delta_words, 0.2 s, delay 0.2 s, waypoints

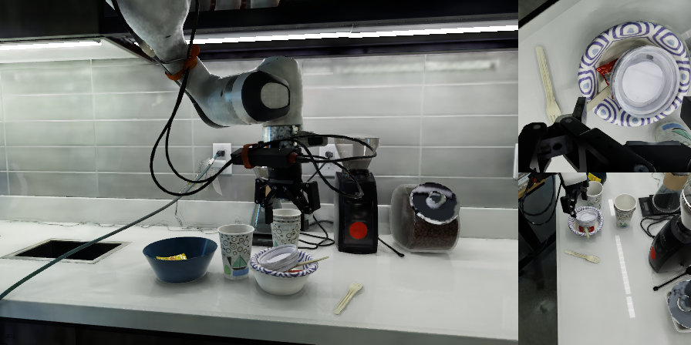R 59 183 668, 5 100 5, -78 1 63, 88. Camera 324, 0 10 100, 100 0 0

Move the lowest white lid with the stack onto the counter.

R right 12 down 6 away 14 ccw 2 tipright 2
